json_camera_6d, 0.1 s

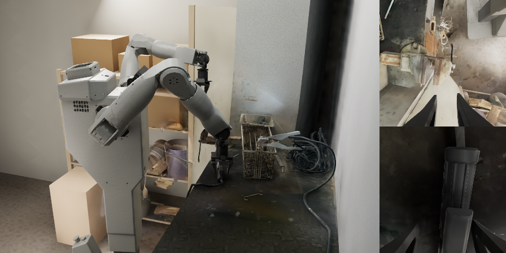R 156 220 1865, 1 94 34, -100 1 1, 58. L 72 -169 2152, -1 99 13, -99 -3 16, 23. Base. Head 0 42. Camera 868, 0 -94 -34
{"right": {"position": [0.156, 0.220, 1.865], "rotation": [-0.005, 0.336, -0.942, -1.000, 0.005, 0.007], "gripper": 0.058}, "left": {"position": [0.072, -0.169, 2.152], "rotation": [-0.160, 0.125, -0.979, -0.987, -0.031, 0.157], "gripper": 0.023}, "base": [0.000, 0.000, 0.000], "head": [0.000, 0.725]}

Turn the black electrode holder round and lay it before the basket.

{"right": {"position": [0.151, 0.218, 1.864], "rotation": [-0.005, 0.335, -0.942, -1.000, -0.018, -0.001], "gripper": 0.058}, "left": {"position": [0.072, -0.169, 2.152], "rotation": [-0.160, 0.125, -0.979, -0.987, -0.031, 0.157], "gripper": 0.024}, "base": [0.000, 0.000, 0.000], "head": [0.000, 0.725]}
